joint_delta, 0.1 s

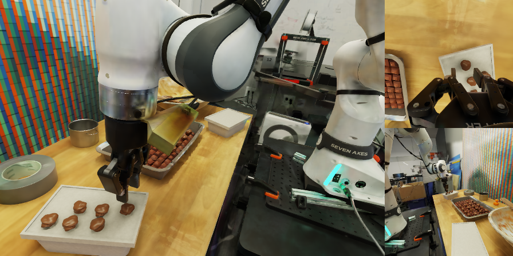R joints 28 23 17 -121 -13 145 45, 416 413 113, 3 1 -100, -16 99 1, 36. Camera 194 665 417, 34 -83 -44, -90 -42 11

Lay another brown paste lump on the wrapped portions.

R506509503521516474519499
